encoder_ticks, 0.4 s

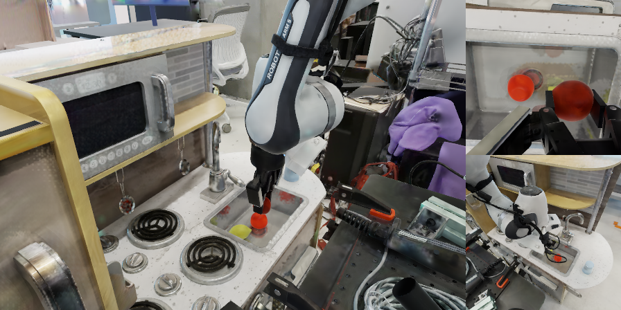R joints -12 46 0 -122 1 171 -20, 534 -119 63, 4 0 -100, -12 99 0, 39. Camera 223 405 524, 53 -70 -48, -80 -61 0
1909,2572,2044,663,2064,3993,1818,39

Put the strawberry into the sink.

1909,2668,2028,738,2094,3988,1827,0
